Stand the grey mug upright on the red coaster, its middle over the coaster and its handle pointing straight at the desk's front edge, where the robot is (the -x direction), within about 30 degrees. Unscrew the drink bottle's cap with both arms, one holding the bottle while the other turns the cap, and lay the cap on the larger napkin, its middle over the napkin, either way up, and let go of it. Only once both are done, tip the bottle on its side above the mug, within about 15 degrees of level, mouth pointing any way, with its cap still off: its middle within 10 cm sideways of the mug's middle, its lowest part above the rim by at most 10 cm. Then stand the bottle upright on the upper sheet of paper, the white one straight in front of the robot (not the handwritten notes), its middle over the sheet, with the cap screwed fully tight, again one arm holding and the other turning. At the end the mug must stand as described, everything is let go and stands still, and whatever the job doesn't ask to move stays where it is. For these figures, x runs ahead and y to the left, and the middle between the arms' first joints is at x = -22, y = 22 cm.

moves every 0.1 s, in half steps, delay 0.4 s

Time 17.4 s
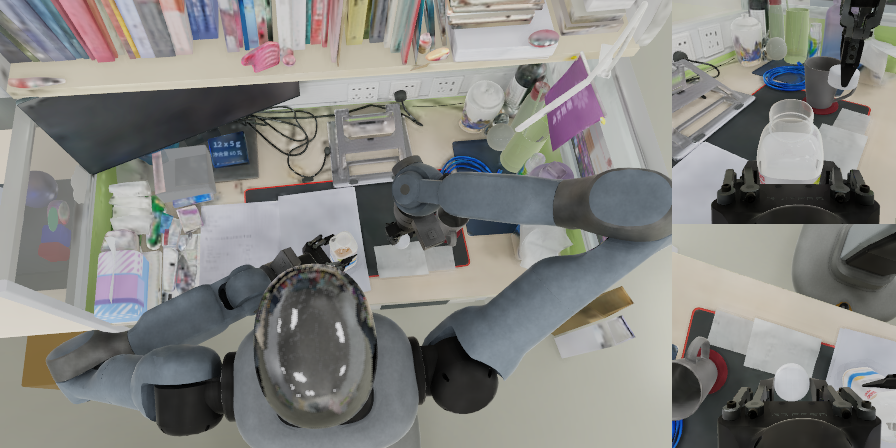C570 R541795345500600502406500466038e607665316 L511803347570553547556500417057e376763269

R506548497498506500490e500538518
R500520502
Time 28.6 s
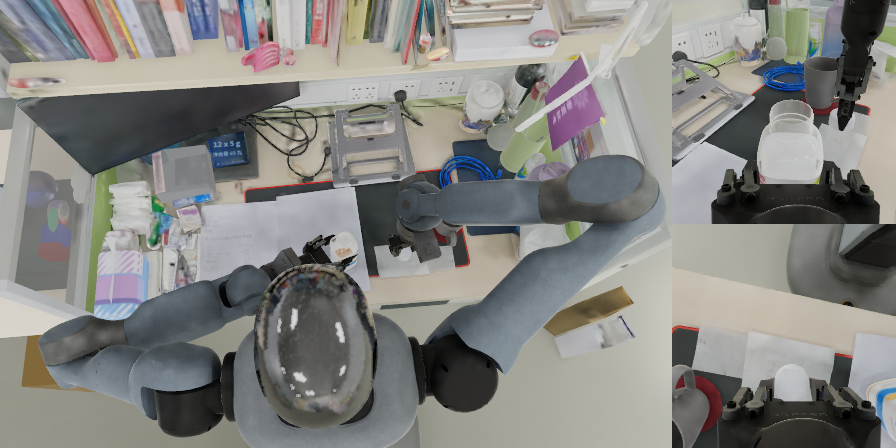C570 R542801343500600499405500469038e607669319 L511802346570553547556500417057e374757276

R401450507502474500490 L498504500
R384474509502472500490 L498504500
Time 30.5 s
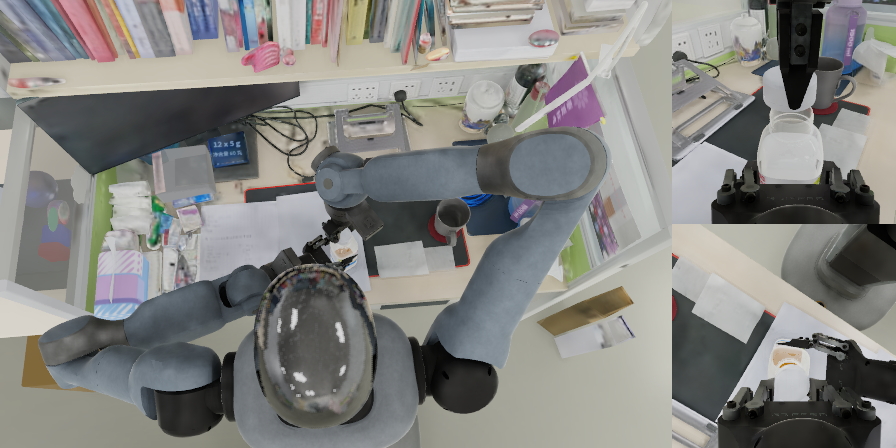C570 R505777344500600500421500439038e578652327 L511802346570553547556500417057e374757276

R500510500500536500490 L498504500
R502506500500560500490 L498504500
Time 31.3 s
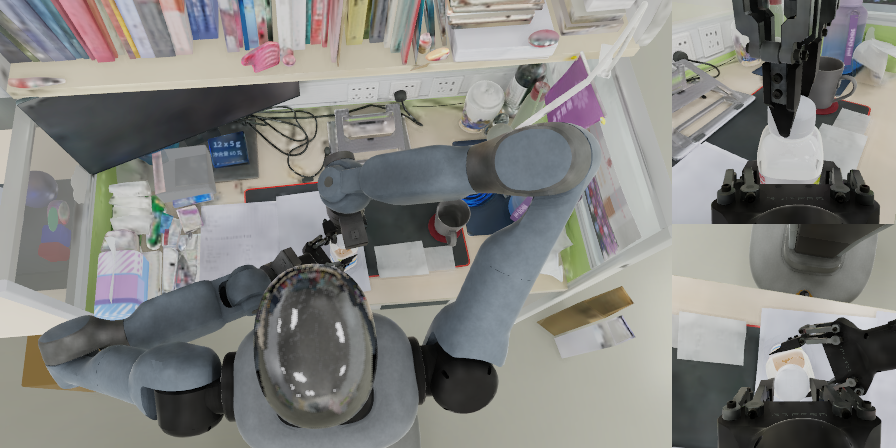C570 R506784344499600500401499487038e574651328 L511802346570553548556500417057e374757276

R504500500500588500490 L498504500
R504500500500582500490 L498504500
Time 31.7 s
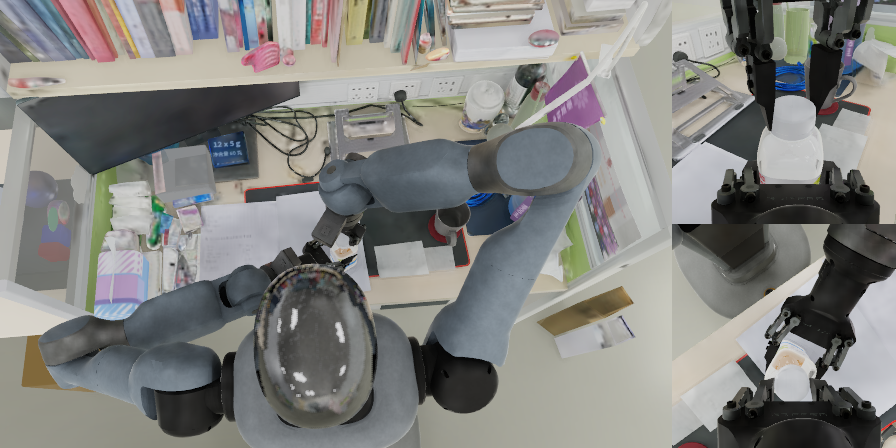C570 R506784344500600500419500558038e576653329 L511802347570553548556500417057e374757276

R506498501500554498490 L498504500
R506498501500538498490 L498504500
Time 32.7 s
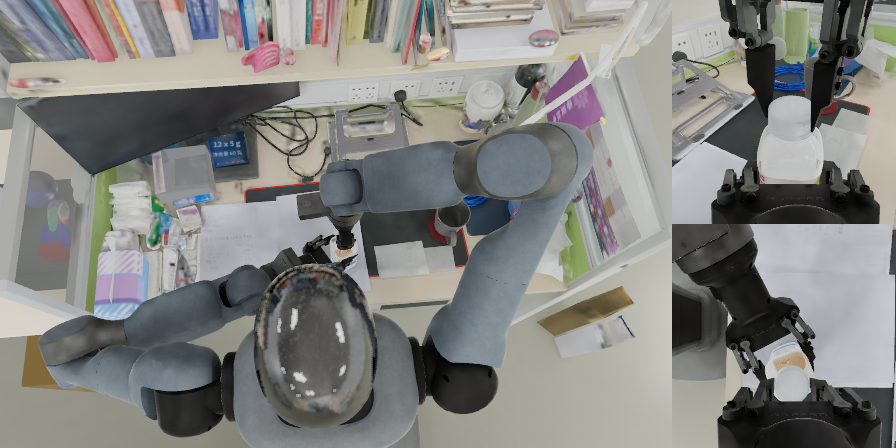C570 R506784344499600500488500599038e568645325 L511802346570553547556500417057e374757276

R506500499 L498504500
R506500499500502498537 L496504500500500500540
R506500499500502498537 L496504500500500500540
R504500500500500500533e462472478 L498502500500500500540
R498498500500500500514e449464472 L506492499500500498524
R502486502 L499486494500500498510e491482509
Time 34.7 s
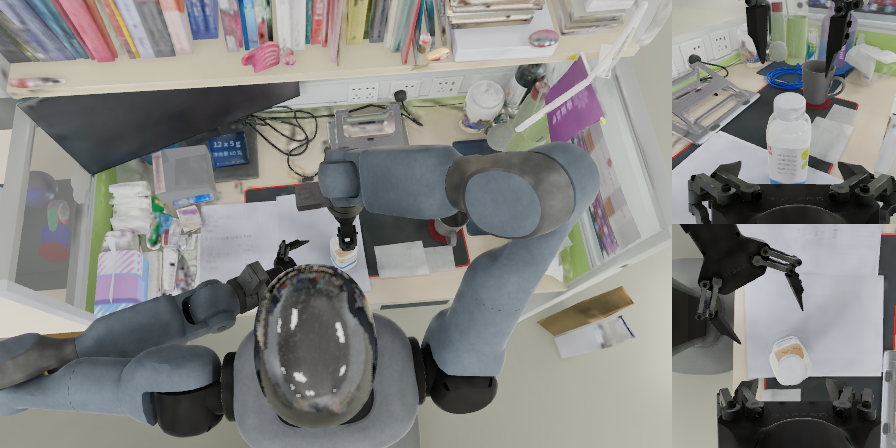C570 R507772343501600500489500599074e560632309 L496792336570554548556500417103e361734264

hold
hold
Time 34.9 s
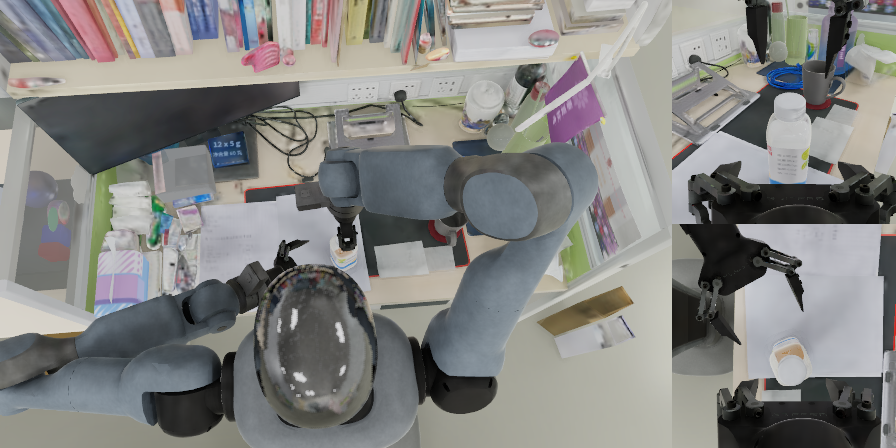C570 R507772343501600500489500599074e559632309 L496792336570554548557500418103e361734264

hold
hold
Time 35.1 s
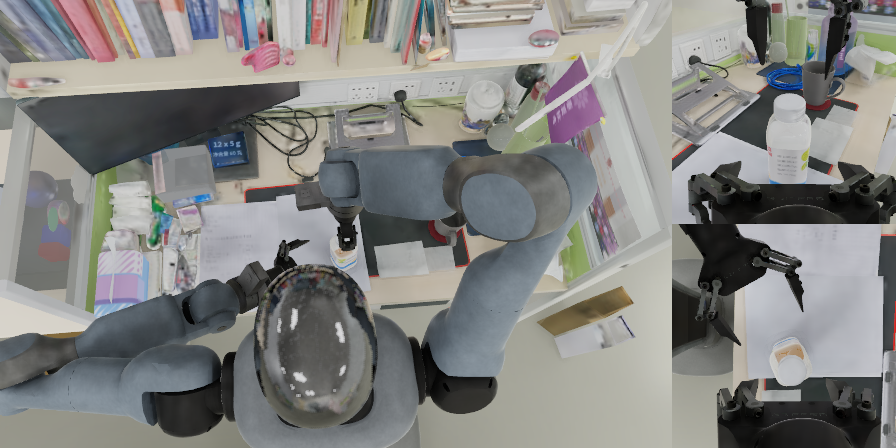C570 R507772343501600500489500599074e559632308 L496792336570553548556500417103e361734264

hold
hold
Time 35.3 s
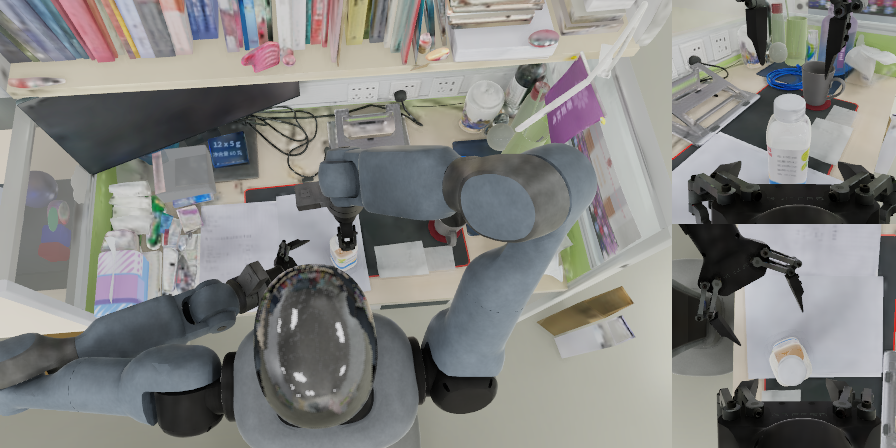C570 R507772343500600500489500599074e559632308 L496792336570553548556500417103e361734264

hold
hold
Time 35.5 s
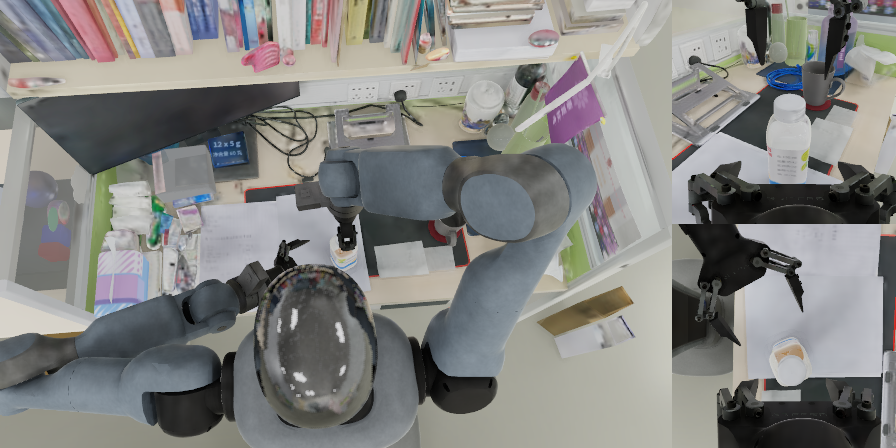C570 R507772343500600500489500599074e559632308 L496792336570553548556500417103e361734264

hold
hold
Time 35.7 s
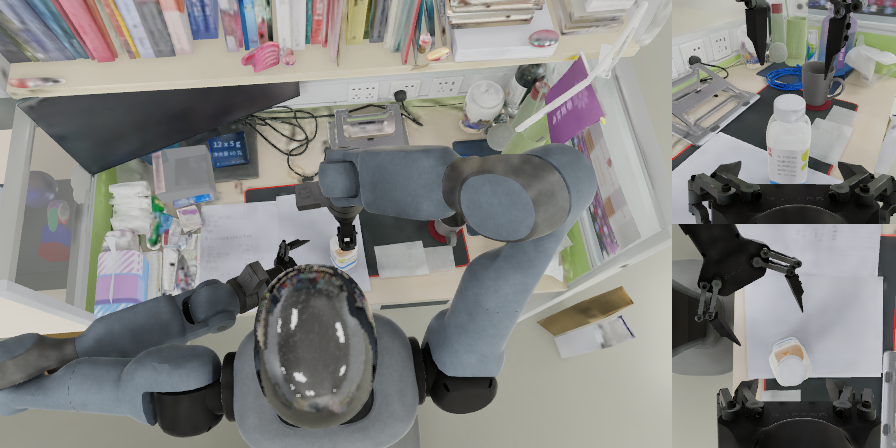C570 R507772343500600500489500599074e559632308 L496792336570553548556500417103e361734264

hold
hold
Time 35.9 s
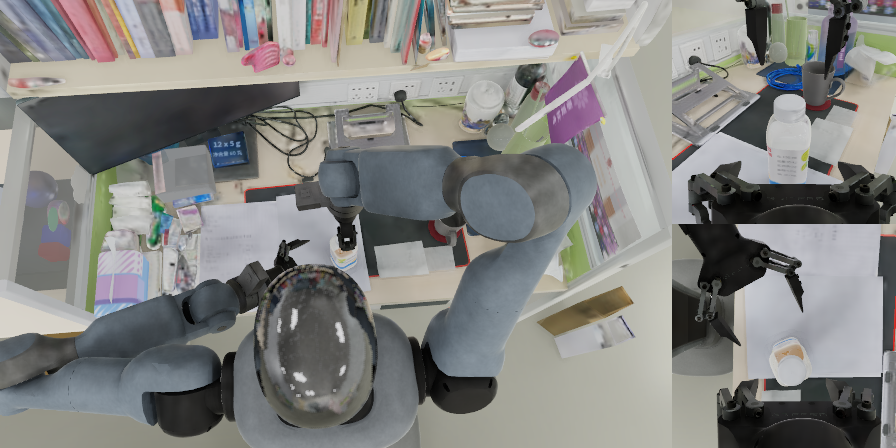C570 R507772343500600500489500599074e559632308 L496792336570553548556500417103e361734264

hold
hold
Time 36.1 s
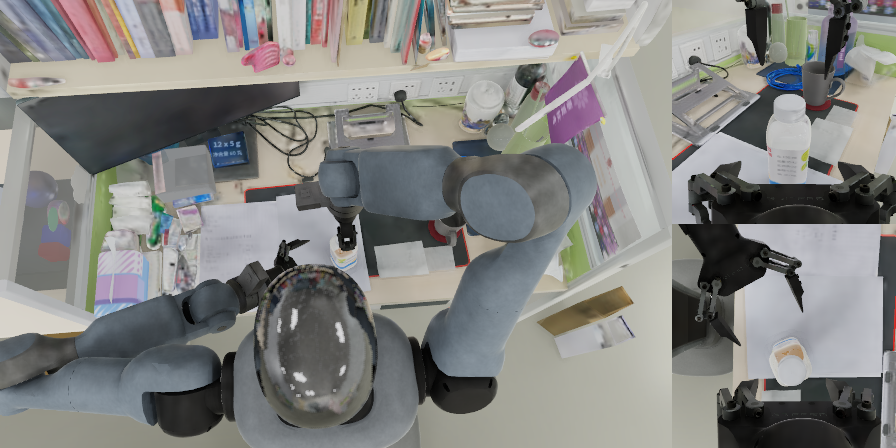C570 R506772343500600500489500599074e559632308 L496792336570553548556500417103e361734264

done
